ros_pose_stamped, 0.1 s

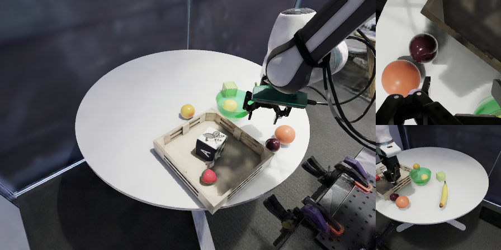R 469 -27 112, -2 -2 -100, 81 59 -3, 78. Camera 225 498 612, 54 -44 -71, -62 -78 1
pose: {position: {x: 0.4689, y: -0.0274, z: 0.1119}, orientation: {x: -0.455, y: -0.890, z: 0.013, w: 0.006}}
gripper: {position: 0.0784}

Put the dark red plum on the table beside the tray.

pose: {position: {x: 0.4085, y: -0.0396, z: 0.1049}, orientation: {x: -0.505, y: -0.863, z: 0.002, w: -0.001}}
gripper: {position: 0.0778}
